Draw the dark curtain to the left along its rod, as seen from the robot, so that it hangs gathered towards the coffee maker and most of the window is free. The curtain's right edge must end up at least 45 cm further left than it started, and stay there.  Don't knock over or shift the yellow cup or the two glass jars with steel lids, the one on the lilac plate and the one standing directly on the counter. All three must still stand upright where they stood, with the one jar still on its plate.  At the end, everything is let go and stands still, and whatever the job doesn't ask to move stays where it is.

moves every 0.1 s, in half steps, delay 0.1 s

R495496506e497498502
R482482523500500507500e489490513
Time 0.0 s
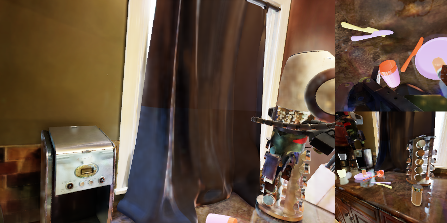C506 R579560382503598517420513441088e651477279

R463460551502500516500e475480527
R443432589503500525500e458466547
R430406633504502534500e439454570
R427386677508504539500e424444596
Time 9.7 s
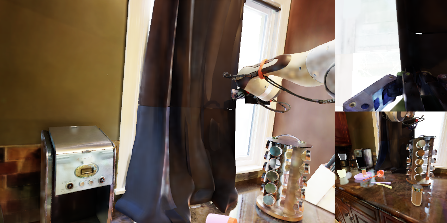C506 R590505533477548585404500474006e617483366

R429506431499494498493
R418506426499494498493
R434506434
R430504432500494500493
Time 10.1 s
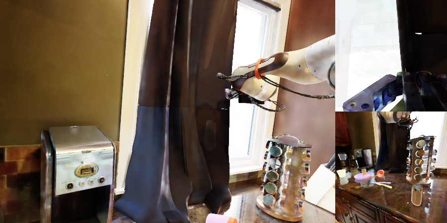C506 R579505527475548584404500472006e614481362

R427504432500492500493
R419504428500492500493
R435504436500494500493
R431504434499494498493
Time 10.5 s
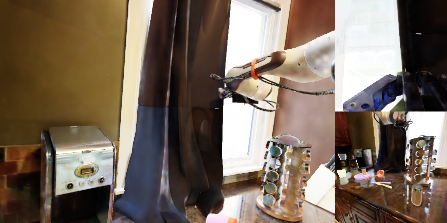C506 R569505522473548583405500469006e612479359

R428504433499494498493
R419504428499492498493
R433504437500492500493
R432504435500492500493
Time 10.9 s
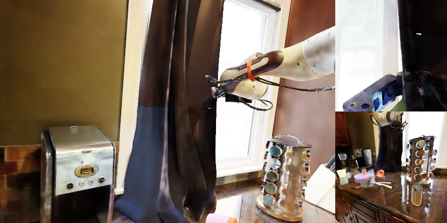C506 R558505516471549582406500467006e610478355

R429504435500494500493
R420502429500492500493
R433502437500492500493
R430502437500492500493
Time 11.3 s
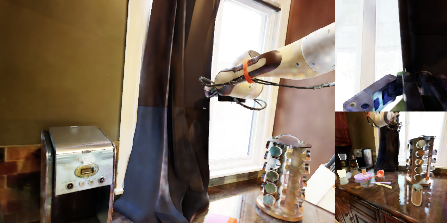C506 R548505511470549582406501465006e608477353

R429504435500492500493
R420504429498492501493
R434504439498492501493
R432504435498490501493
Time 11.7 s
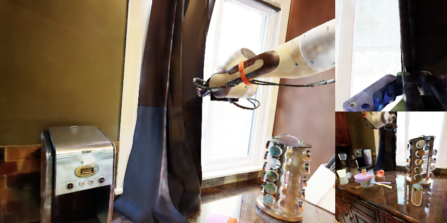C506 R538505505468549581407501463006e606477351

R430504437498492501493
R421504431498490501493
R434504439498492501493
R432504438498492501493
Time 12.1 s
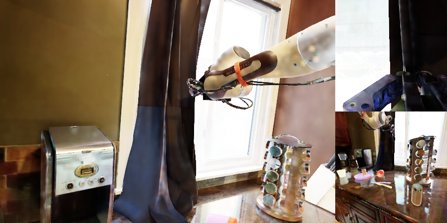C506 R527505499466549580408501460006e604477349

R433504440498492501493
R430506439497492500493
R437506446497492500493
R444506452497492500493
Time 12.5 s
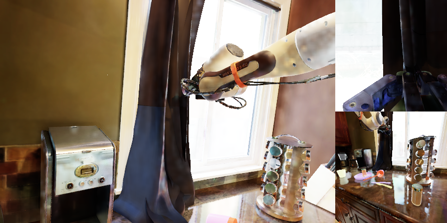C506 R518505494464549579409500458006e602477347

R454506459497494500493
R457506464
R462506468
R465504471
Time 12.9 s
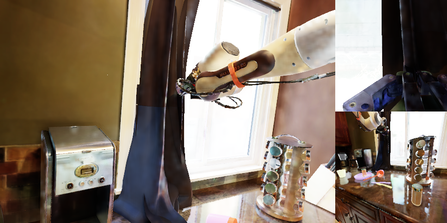C506 R514505490463550578410500457006e601476346

R467504474
R468504476498496501494
R468504476
R467502477
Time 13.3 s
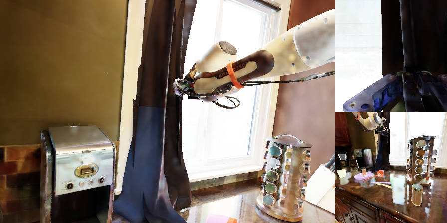C506 R511505488462550578410500456006e600477345

R471502479
R474502481
R480502485
R482502486
